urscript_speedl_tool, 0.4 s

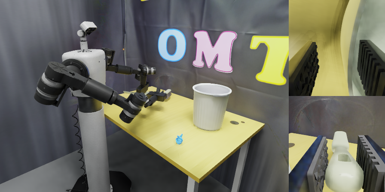R 140 495 1451, 42 -3 91, 91 -1 -42, 22. L -25 586 1544, -8 95 29, 51 -21 83, 30. Camera 627, 0 34 94, 100 0 0

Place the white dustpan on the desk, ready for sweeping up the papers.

speedl(in_tool([0.000, 0.000, 0.000, 0.00, 0.00, 0.00]), a=5) # right
rq_move(255) # right
speedl(in_tool([0.003, -0.001, 0.000, 0.00, -0.03, 0.00]), a=5) # left
rq_move(159) # left
